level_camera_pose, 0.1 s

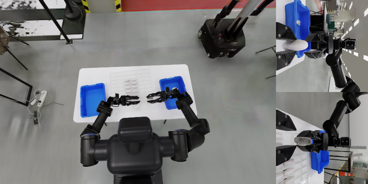R 84 1133 381, -95 28 -10, -10 1 99, 32. L 5 1155 381, 100 4 5, 5 0 -100, 23. Camera 1328, 0 93 37, 100 0 0
R521783345405528490490501599032 L501789345600504505505500400023

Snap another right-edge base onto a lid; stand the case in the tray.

R526786348411545491490499599033 L495790345600503505505500400000
